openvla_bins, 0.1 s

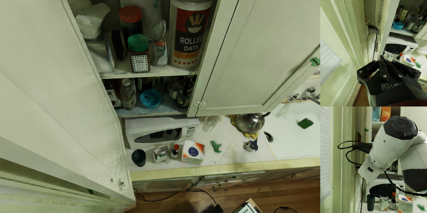R -97 391 516, -33 -39 86, 92 -33 20, 1. Camera 1088, 1 -57 -82

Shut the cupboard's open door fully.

123 117 135 128 128 128 1
